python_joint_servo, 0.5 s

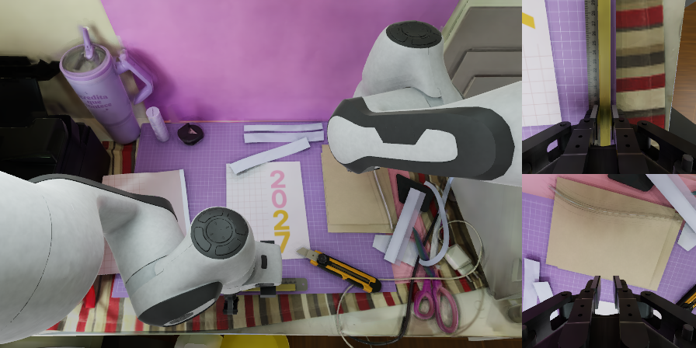R joints -4 13 16 -129 -6 141 46, 530 -188 127, 0 0 -100, -96 -26 0, 16. L joints 1 11 -36 -158 24 164 -15, 284 56 28, -1 1 -100, -100 -3 1, 12. Camera 154 2 757, 47 0 -88, 2 -100 1
right.servo_j([-0.075, 0.229, 0.287, -2.246, -0.101, 2.466, 0.806])
right.gripper.move(0.016)
left.servo_j([0.012, 0.190, -0.632, -2.752, 0.425, 2.864, -0.269])
left.gripper.move(0.012)

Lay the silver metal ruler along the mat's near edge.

left.servo_j([-0.009, 0.201, -0.611, -2.749, 0.471, 2.889, -0.324])
left.gripper.move(0.026)
